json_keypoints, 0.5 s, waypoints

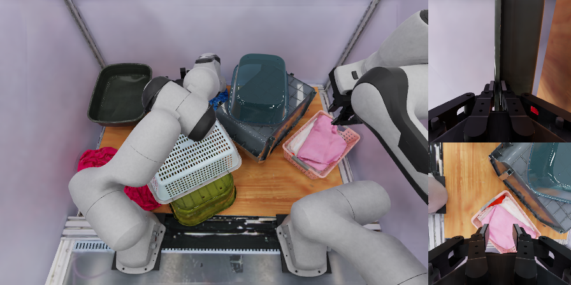R 256 -331 404, 16 5 -98, 98 7 17, 34. L 582 309 160, -16 99 5, 0 5 -100, 8. Camera -161 10 953, 50 2 -86, 1 -100 -1
{"right": {"points": [235.9, -337.5, 521.8, 229.1, -332.8, 399.1, 282.3, -329.0, 408.2]}, "left": {"points": [600.4, 190.5, 153.8, 581.6, 309.6, 146.4, 581.7, 308.2, 173.9]}}

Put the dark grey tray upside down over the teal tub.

{"right": {"points": [235.9, -337.5, 521.8, 229.2, -332.8, 399.0, 282.2, -328.9, 408.1]}, "left": {"points": [599.0, 189.6, 157.5, 580.3, 308.5, 153.5, 580.5, 307.5, 173.8]}}
